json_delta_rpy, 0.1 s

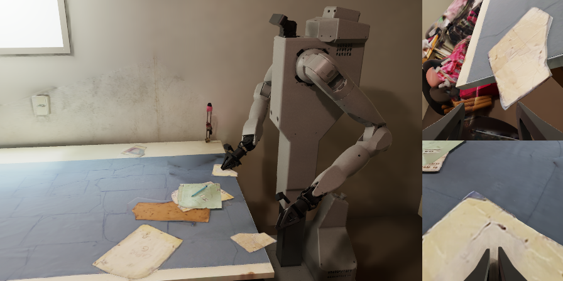R 374 -145 15, 77 37 -53, 43 -90 0, 8. L 235 521 51, 80 50 -34, 13 -69 -71, 50. Base. Head 0 60. Camera 648 1763 884, -10 -93 -34, -99 11 0

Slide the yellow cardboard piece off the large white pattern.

{"right": {"position": {"x": -8.4, "y": -1.9, "z": -4.8}, "rotation": {"roll": -0.4, "pitch": 1.0, "yaw": 0.2}}, "left": {"grip": 0.56}}
